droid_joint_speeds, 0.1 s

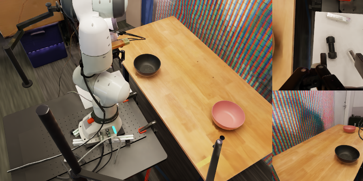R joints 38 2 29 -147 -15 125 -17, 166 292 91, 2 -43 -90, -99 -10 2, 42. Camera -118 -618 1079, 25 56 -79, 91 -41 0

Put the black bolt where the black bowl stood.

[0.03, 0.01, 0.03, -0.04, -0.03, 0.01, 0.05, 0.49]
